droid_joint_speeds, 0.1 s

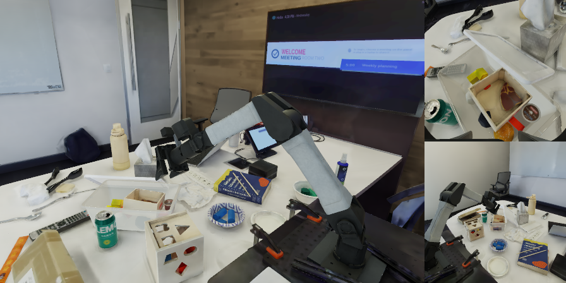R joints 12 132 97 -2 -3 15, 585 141 213, 77 21 -60, 8 -97 -24, 63. Camera -100 571 642, 67 -65 -34, -69 -72 3

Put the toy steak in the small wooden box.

done
